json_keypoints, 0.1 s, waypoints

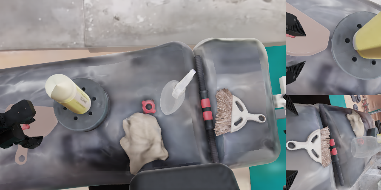R 242 -407 63, 11 77 -62, 97 -23 -11, 108. L 284 372 65, 9 -19 -98, -93 -36 -1, 55. Camera 147 43 1085, 20 -2 -98, -12 -99 0
{"right": {"points": [228.2, -500.2, 137.6, 180.1, -392.6, 69.9, 303.5, -422.2, 55.6]}, "left": {"points": [273.5, 394.5, 182.2, 248.9, 358.4, 64.4, 318.8, 385.6, 65.3]}}

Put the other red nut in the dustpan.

{"right": {"points": [227.8, -500.6, 136.7, 180.2, -392.4, 69.8, 303.3, -422.0, 55.6]}, "left": {"points": [249.2, 339.7, 199.1, 226.7, 298.8, 82.2, 298.1, 325.2, 84.0]}}
